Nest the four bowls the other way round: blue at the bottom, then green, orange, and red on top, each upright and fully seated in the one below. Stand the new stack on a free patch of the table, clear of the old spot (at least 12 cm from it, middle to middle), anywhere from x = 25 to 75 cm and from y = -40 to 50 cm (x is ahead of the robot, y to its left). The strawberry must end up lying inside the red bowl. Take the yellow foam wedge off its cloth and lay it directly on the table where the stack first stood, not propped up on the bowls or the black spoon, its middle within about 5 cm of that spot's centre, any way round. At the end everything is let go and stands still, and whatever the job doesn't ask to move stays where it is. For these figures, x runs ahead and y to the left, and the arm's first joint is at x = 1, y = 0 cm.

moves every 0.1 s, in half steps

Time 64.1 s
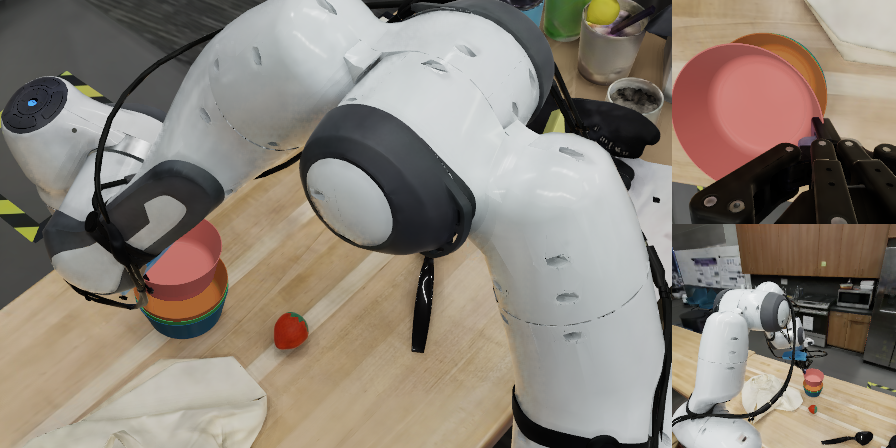C549 R441759454514598516437521425002e517631390

R505500497
R505500497
hold
hold
hold
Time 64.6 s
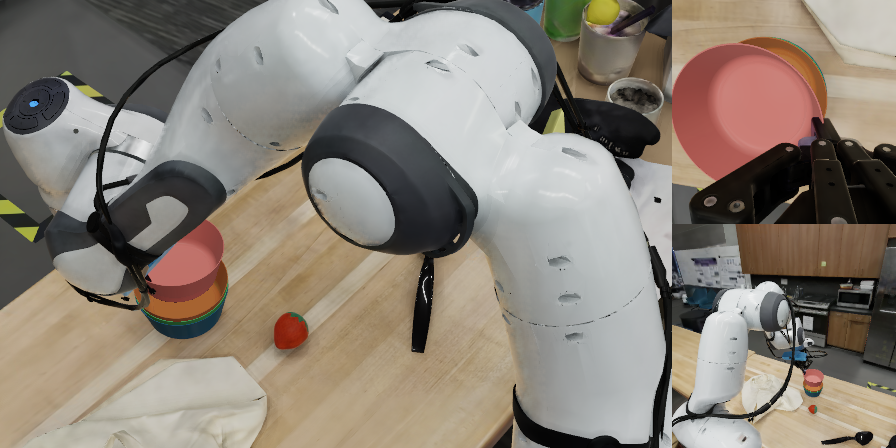C549 R442759454514598516437521425002e517631390

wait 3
R495518503503500497498
R493534504505500495498
R492556506508500494498
R490576508510500494498
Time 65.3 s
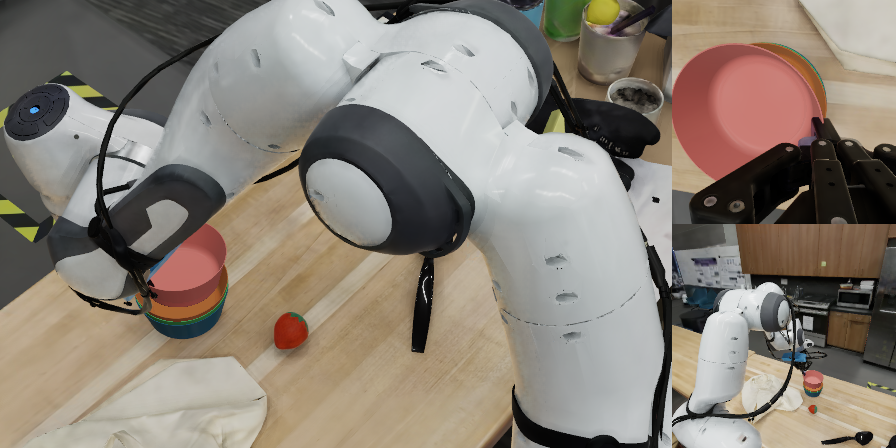C549 R443762453516598516437522425002e516632391

R487576511509500496498
R484570514509500498498
R483548516509500498498
R482528520510500501498
